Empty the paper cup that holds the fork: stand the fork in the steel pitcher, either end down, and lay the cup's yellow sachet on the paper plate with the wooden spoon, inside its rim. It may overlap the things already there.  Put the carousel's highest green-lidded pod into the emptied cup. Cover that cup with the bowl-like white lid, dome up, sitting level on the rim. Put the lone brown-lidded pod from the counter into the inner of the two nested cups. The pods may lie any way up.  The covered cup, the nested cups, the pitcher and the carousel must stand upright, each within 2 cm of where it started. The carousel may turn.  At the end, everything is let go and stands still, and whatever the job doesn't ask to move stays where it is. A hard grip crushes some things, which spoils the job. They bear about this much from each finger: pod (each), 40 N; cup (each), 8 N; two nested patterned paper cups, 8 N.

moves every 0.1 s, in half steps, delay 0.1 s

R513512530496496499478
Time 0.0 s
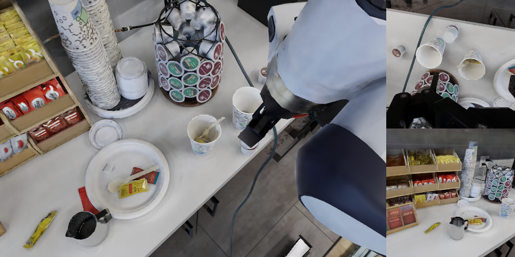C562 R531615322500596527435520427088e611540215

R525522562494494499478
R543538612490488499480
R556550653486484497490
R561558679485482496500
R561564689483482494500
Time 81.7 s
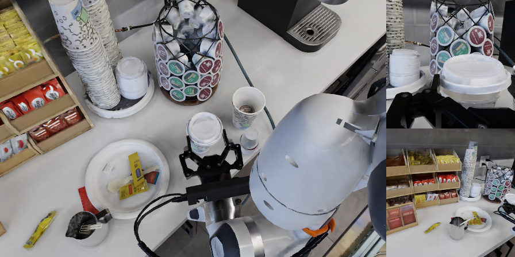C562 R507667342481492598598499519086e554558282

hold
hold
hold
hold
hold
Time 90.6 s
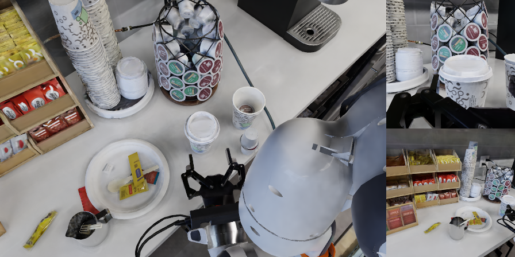C562 R508669330483492598598503518088e549560280

done
